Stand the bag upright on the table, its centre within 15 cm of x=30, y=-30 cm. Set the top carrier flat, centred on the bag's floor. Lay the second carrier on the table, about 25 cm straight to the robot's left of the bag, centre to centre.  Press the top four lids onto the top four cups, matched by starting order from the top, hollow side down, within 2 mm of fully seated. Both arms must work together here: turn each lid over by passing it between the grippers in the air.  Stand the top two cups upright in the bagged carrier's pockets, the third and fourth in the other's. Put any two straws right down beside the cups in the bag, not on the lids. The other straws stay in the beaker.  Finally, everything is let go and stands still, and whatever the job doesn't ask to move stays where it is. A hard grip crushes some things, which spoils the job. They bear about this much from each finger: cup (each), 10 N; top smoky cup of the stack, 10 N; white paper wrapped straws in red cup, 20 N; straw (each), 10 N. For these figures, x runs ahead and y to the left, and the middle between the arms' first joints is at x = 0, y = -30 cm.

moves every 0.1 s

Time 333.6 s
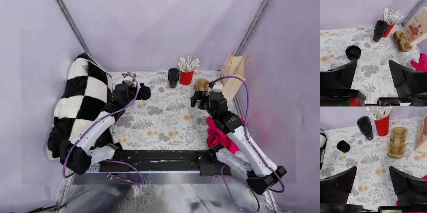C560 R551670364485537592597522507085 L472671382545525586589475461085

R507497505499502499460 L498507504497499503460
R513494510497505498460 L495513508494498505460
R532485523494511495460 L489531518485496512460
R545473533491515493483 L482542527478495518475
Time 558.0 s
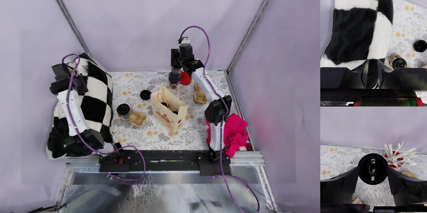C560 R527664436486540591599506512070 L388663376478570568595500531024

R499504502
R498504502
R499504502
R498504502
R499504502
R499503502
R499504502
R499503502
R499503502
R499503502
R499502501
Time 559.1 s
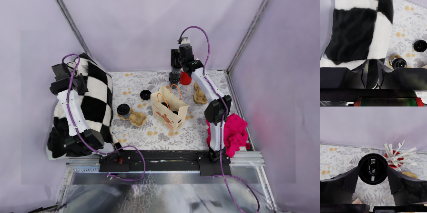C560 R527665436487540591599506512070 L388663376478570568595500531024

hold
R499498500
R500497500
R500497500
R492496494500498500490
R484495487500496500490
R464492471498492499490
R447489455497488498490
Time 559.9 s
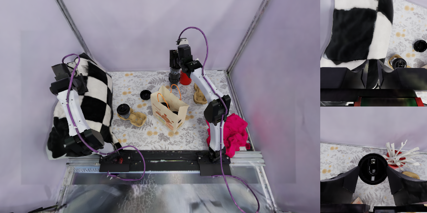C560 R522666434484542590599505515070 L388663376478570568595500531024

R431485438496484498490
R428479429496483498490
R433471427498483499490
R439465428500484500490
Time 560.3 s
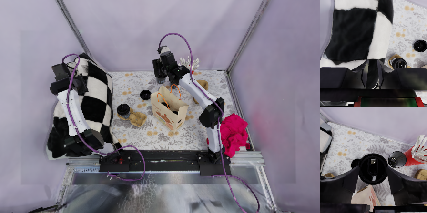C560 R496667416468548582594502535070 L388663376478570568595500531024

R442465430502485501490
R443469429502485501490
R443477428502485500490
R444483428501484500490
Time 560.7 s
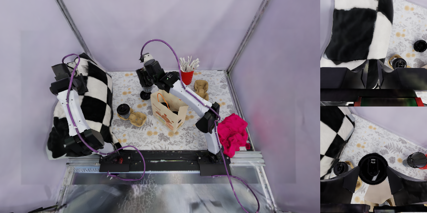C560 R473663394453548574585501553070 L388663376478570568595500531024

R450499429500484499490
R454514431499484498490
R466538436498485496490
R475552440497486495490
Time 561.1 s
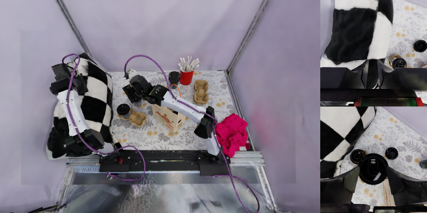C560 R458675373444554563574498568070 L388663376478570568595500531024

R490551453497487498490
R497541465498488501490
R500520479499491505490
R499503488501493507490
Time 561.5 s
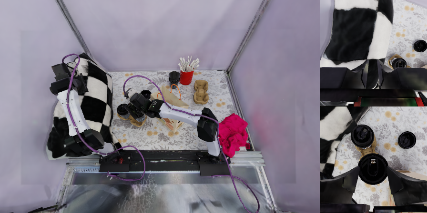C560 R458697361444563553567497575070 L388663376478570568595500531024

R496486494502495509490
R497479496502496508490
R498477496502496507490
R500479496502497506490
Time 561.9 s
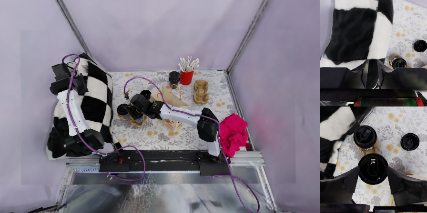C560 R457697361441561552565499576070 L388663376478570568595500531024

R501481496502498505490
R502482496501498504490
R502485497501498503490
R501490498
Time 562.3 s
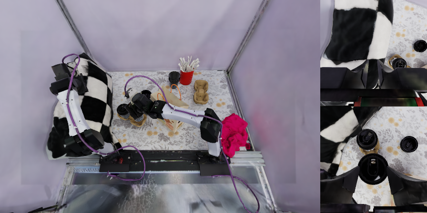C560 R457693360437558552564500577070 L388663376478570568595500531024

R500498499
R500504500
R501507501
R501506501
R501506501
R501505501
R501505501
R501505501
R500505501
R500504500
R500504500
R500504500
R500504500
R500504500
R500504500
R500504500
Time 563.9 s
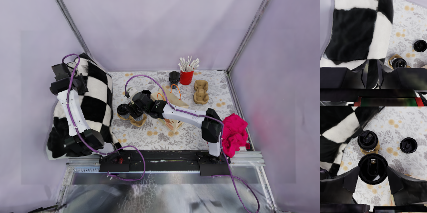C560 R457691360436557552563500578070 L388663376478570568595500531024

R500503500
R500502500
hold
hold
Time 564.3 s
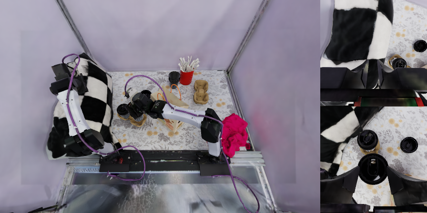C560 R457692360437558551563500578070 L388663376478570568595500531024

hold
R496506502
R492513505
R490524506
R489529507
R490527506501500503490
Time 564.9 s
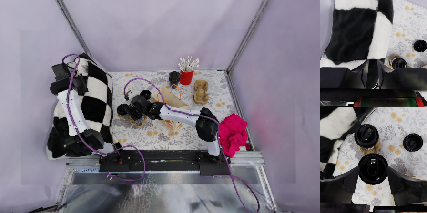C560 R456701360439561550563499578070 L388663376478570568595500531024

R491524505501500504490
R491516505502500505490
R492510505502500506490
R492505504502500505490
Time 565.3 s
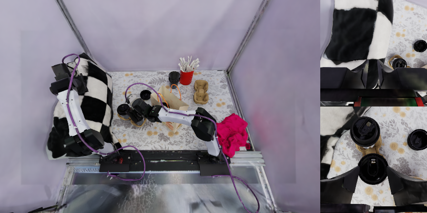C560 R455709361439562550563499578070 L388663376478570568595500531024

R493501504502500505490
R493498504502500505490
R495499503501500504490
R496498502501500503490
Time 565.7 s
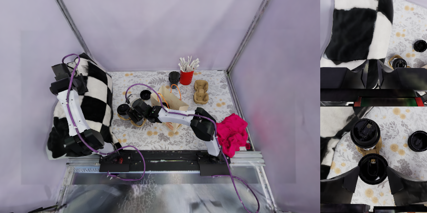C560 R454709361438560551563500578070 L388663376478570568595500531024

R497498502
R497498502
R497498502
R498499501
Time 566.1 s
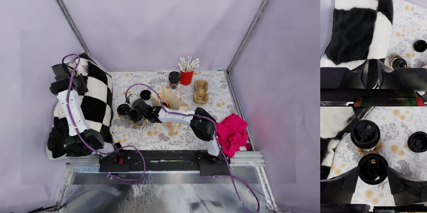C560 R454709362437559551563500577070 L388663376478570568595500531024

R498499500
hold
hold
hold
hold
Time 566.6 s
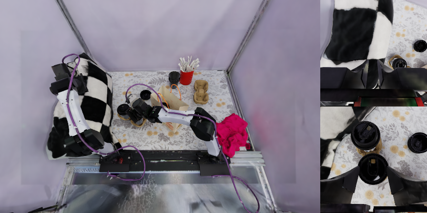C560 R454709362437558551563500577070 L388663376478570568595500531024

R500500499500500500516
R500500499500500500516
R500500500500500500515
hold
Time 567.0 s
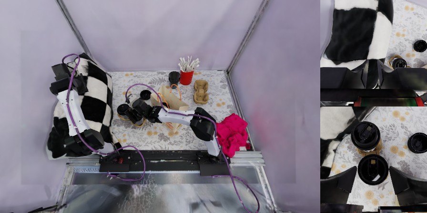C560 R454709362437558551563500577084 L388663376478570568595500531024

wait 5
R501498499
R502495498
R507483496
R511471494
R506448496501500499500
R500422500503500499500
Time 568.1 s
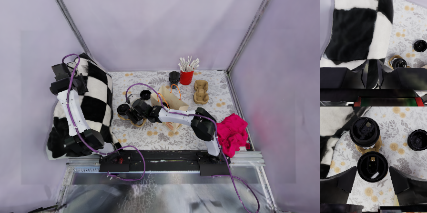C560 R455707361439561550563500577084 L388663376478570568595500531024

R496396511505502501500
R500388520506504501500
R523413532503508497500
R543445543498512491500
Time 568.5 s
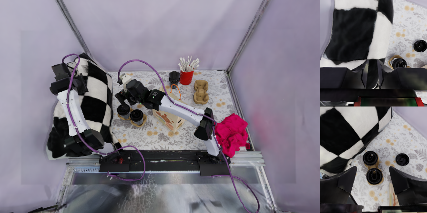C560 R450667368432547557565502576084 L388663376478570568595500531024

R566480554494515487460
R576492558493517487460
R583502553492516489460
R581500548493514492482
